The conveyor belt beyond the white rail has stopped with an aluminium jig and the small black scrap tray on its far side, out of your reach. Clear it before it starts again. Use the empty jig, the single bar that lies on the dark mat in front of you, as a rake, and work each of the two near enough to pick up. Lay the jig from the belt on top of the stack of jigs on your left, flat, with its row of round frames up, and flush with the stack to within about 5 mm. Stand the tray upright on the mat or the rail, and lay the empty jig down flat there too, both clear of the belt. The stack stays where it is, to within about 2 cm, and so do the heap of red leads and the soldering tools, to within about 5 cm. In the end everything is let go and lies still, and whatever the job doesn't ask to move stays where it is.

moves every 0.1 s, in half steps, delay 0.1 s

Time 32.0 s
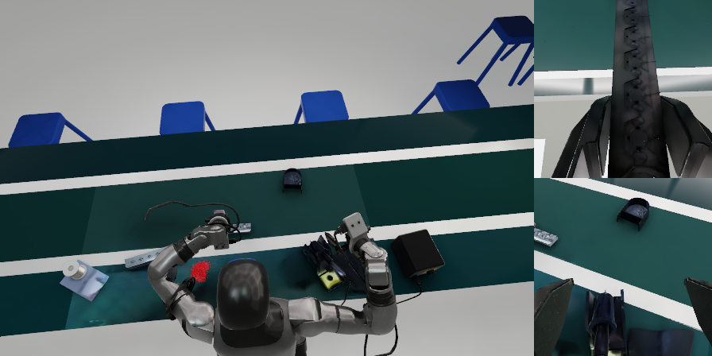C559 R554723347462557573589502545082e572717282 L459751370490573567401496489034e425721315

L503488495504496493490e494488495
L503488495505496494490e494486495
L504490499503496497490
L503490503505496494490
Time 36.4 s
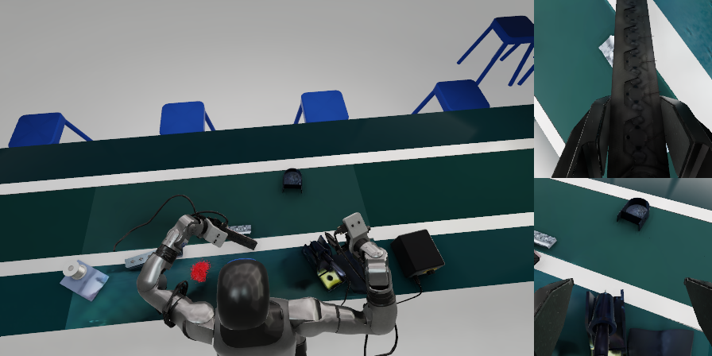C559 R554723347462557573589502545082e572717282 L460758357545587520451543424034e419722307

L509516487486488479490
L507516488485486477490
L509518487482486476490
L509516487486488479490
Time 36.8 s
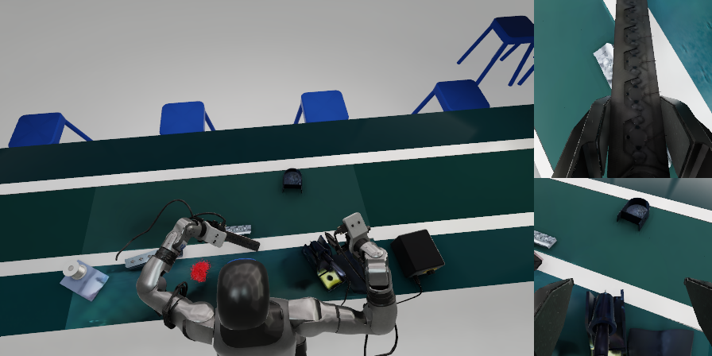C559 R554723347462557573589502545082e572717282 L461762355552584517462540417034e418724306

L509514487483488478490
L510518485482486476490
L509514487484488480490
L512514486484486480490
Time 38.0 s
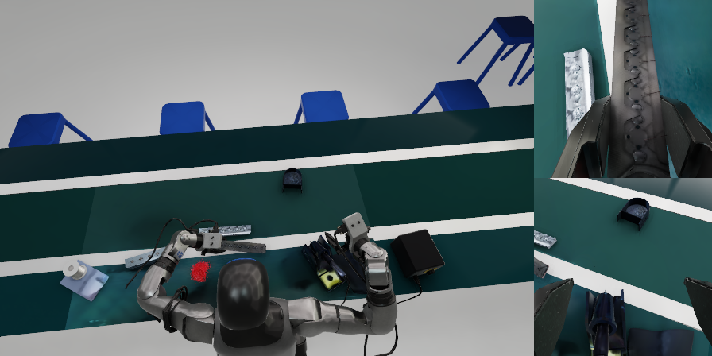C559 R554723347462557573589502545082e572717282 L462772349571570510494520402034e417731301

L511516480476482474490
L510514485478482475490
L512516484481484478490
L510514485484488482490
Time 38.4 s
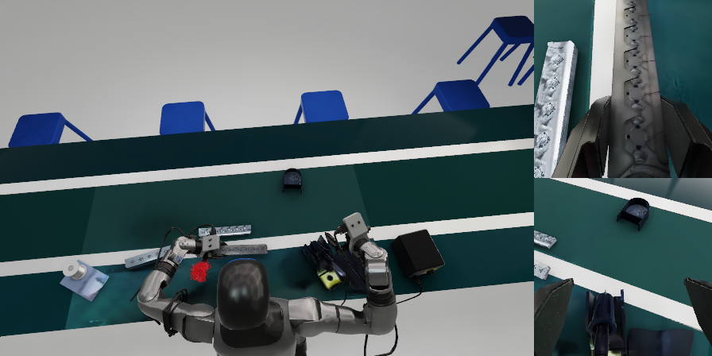C559 R554723347462557573589502545082e572717282 L463776346577563510507507400034e417733299

L509508489490492486490
L508508493495496489490
L508510493495496491490
L508512493495498491490
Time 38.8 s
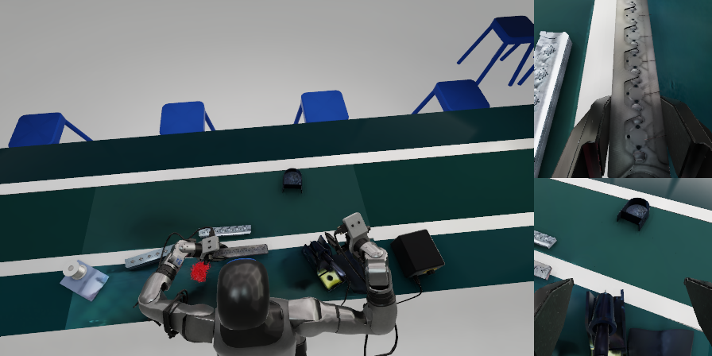C559 R554723347462557573589502545082e572717282 L464779345580559510512501401034e417735298

L506512492495498491490
L508510491497498490490
L507510489496500493490
L508510491498502494490
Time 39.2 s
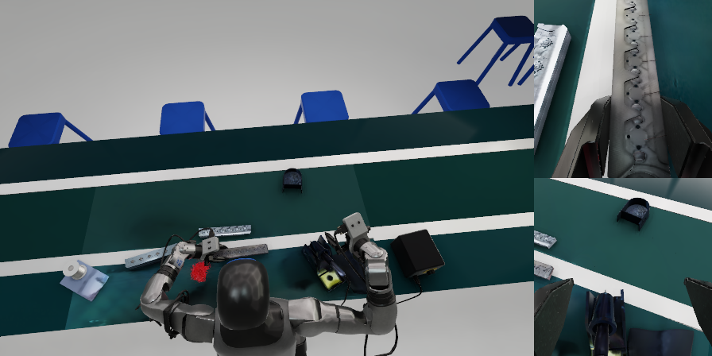C559 R554723347462557573589502545082e572717282 L464781345581558511514500401034e418737298

L508510491
L506510492
L505512490
L505512490
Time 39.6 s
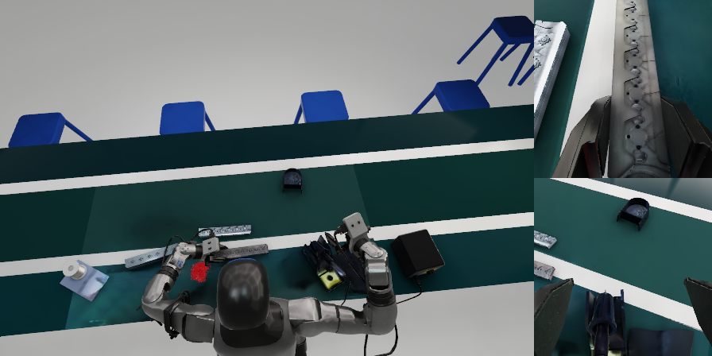C559 R554723347462557573589502545082e572717282 L464783345581557512514500401034e419738298

L505510490
L507512489
L507512489e507516494
L505514490
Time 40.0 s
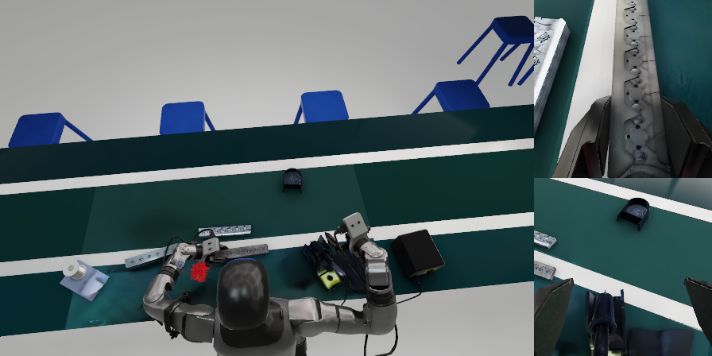C559 R554723347462557573589502545082e572717282 L464784345582557512514501401034e419739298

L503516489
L502516491
L503514489
L502514487
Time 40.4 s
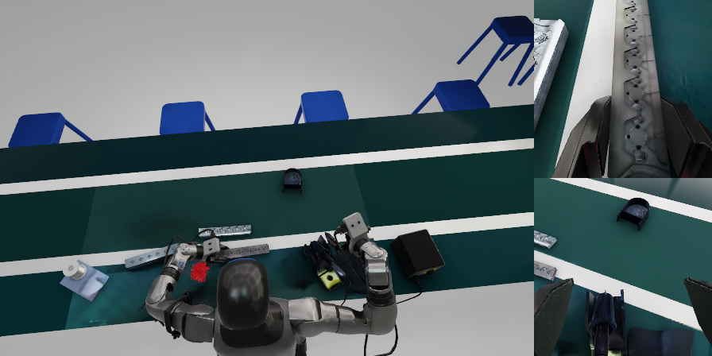C559 R554723347462557573589502545082e572717282 L465785345582555512514501401034e420741298

L502512485494500500490
L502512485494500500490
L502512485494500500490
L502512487494500500490
L502510487
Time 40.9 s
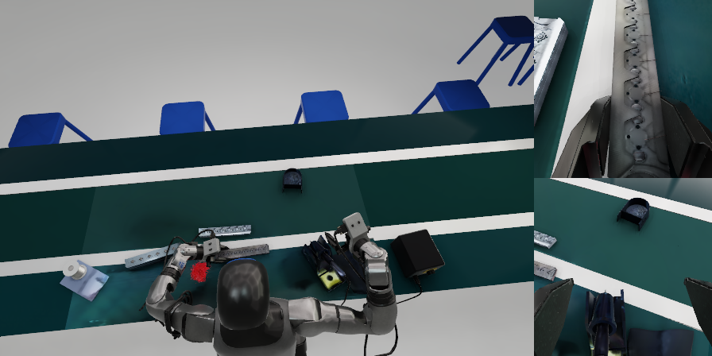C559 R554723347462557573589502545082e572717282 L465785345582555512514501401034e420741298

L503508489
L502506491
L500502494
L501502496
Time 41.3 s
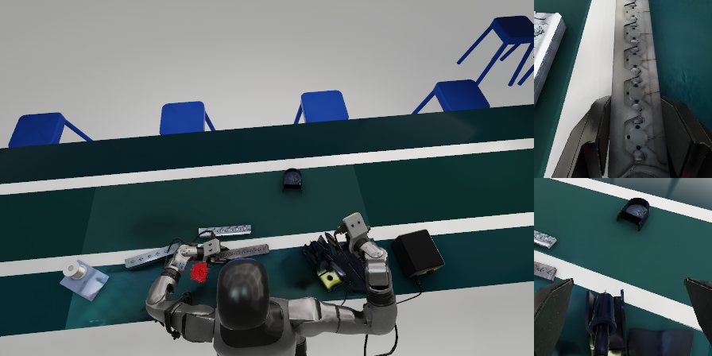C559 R554723347462557573589502545082e572717282 L464786345582555513515500401034e420741298

L501502496
L501502496498502501524
L501500496498502501524
L501500498500502500521
L498498509504496499505
L497498511
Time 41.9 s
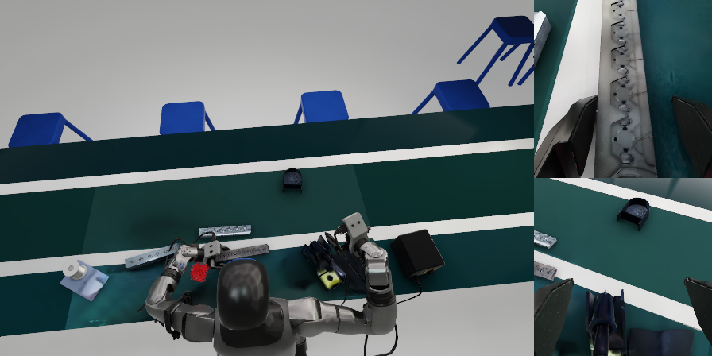C559 R554723347462557573589502545082e572717282 L465786342583556508512497401056e420741298

L497498511
L497498509
L498498507
L499498502
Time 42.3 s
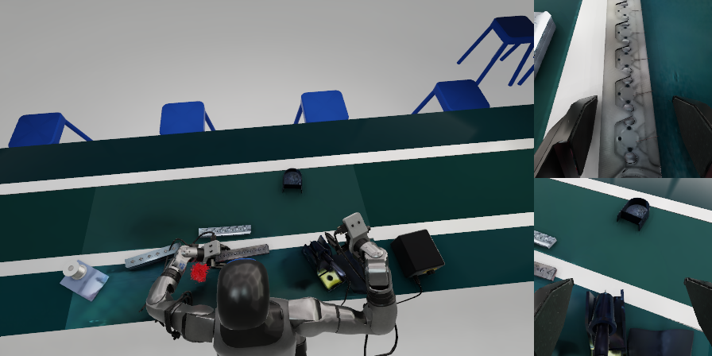C559 R554723347462557573589502545082e572717282 L465787343583555510513498401057e420741298

L498474501
L496450499
L499440502499502504500
L505442511500504506500
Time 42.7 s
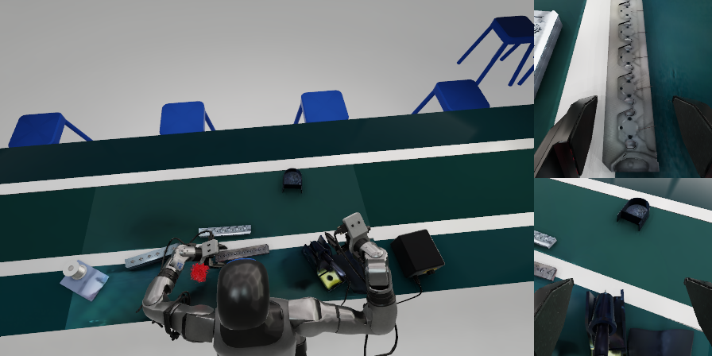C559 R554723347462557573589502545082e572717282 L463783343581558511515498401057e419739297

L504458520499504519500
L499472523498504528500
L497488520496504528500
L495498518495504531500
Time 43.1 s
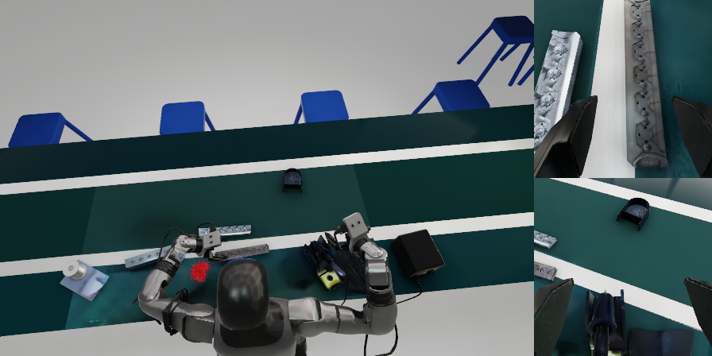C559 R554723347462557573589502545082e572717282 L463776348574567511514500401057e418733300

L496500522496504535500
L493500527495504539500
L491502528494504542500
L490504528494504543500
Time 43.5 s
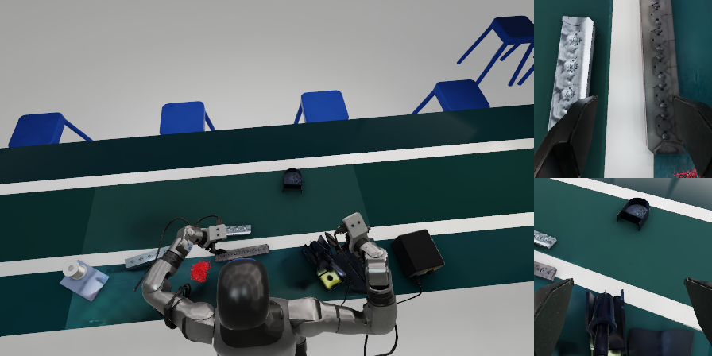C559 R554723347462557573589502545082e572717282 L462775353559581508512501401057e421730307

L485504527494502543500
L487504519496502530500
L487502519497502526500
L489498520497502526500
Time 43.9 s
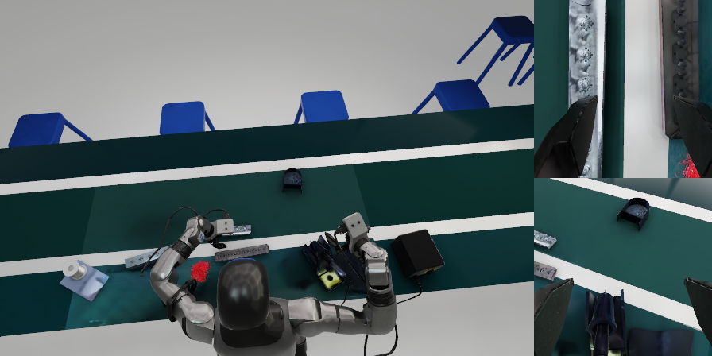C559 R554723347462557573589502545082e572717282 L461776357540591504510500401057e426727314

L494494523500502527500
L492496521499502525500
L492496521499502525500
L490494522499502523500
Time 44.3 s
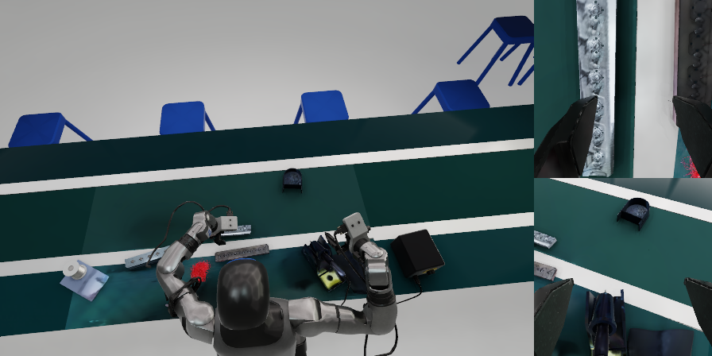C559 R554723347462557573589502545082e572717282 L460776360527596502509500400057e430726318

L491494519498502521500
L491496517499502519500
L492494517501502518500
L492492517501502518500
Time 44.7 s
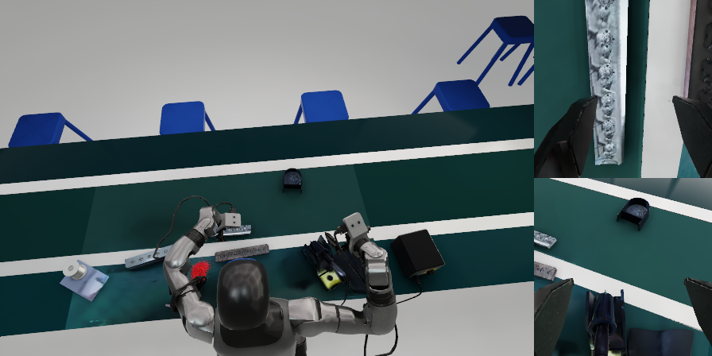C559 R554723347461557573589502545082e572717282 L459776363515599500508499400057e435724322

L494492516501502516500
L494492514500502515500
L494492514500502515500
L498490513501504510500
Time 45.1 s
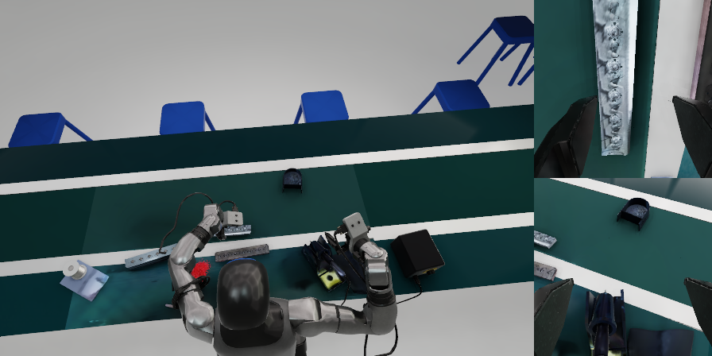C559 R554723347461557573589502545082e572717282 L459776364507600499508499400057e439723324

L496490514501502512500
L496490514501502512500
L496490516502504514500
L494490516502504514500
